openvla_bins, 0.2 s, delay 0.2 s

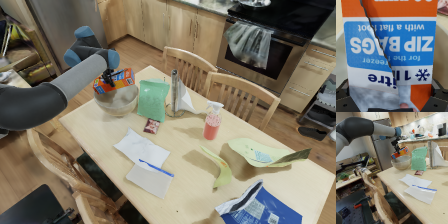R -297 -173 1098, 27 62 74, 9 75 -66, 74. Camera 917, 0 -66 -75

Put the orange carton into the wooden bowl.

128 133 133 128 128 128 101
